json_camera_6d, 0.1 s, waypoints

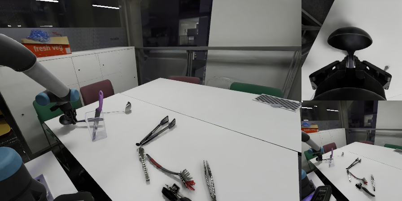R -564 152 1057, 27 87 41, 1 -42 91, 18. Camera 587, -6 -91 -41
{"arm": {"position": [-0.564, 0.152, 1.057], "rotation": [-0.962, 0.245, 0.122, 0.007, -0.423, 0.906], "gripper": 0.018}}

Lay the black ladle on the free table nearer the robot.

{"arm": {"position": [-0.566, 0.175, 1.063], "rotation": [-0.961, 0.247, 0.121, 0.007, -0.418, 0.908], "gripper": 0.000}}
